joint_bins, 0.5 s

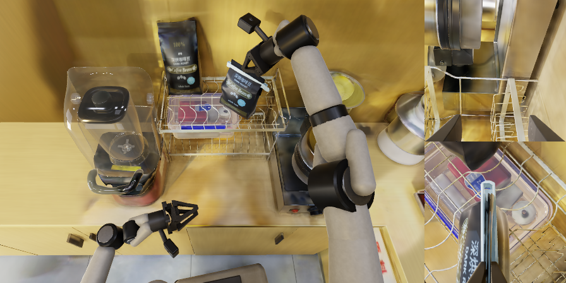R joints -103 13 -42 -30 22 63 -73, 645 -129 437, 42 44 -80, 64 -77 -8, 3. L joints 20 64 14 -136 -22 -60 -16, 355 74 161, 13 -99 -9, -9 8 -99, 39. Torso joints 453. Base. Camera 115 68 916, 53 -10 -84, -18 -98 1

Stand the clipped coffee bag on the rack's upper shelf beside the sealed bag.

129 127 134 129 119 128 123 0 128 128 128 128 128 128 128 114 128 128 128 128
